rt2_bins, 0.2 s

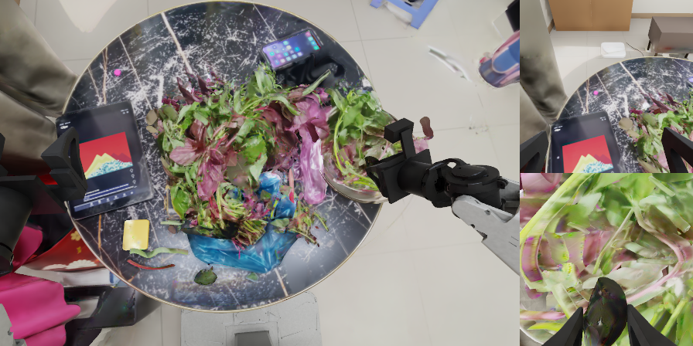R 483 -268 80, 45 19 -87, 37 -93 -1, 35. L 490 275 291, 93 -3 -38, -2 -100 1, 89. Camera 332 29 651, 26 -9 -96, -8 -99 7

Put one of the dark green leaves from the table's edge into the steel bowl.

0 129 127 124 127 128 128 166 128 128 128 128 128 128 1
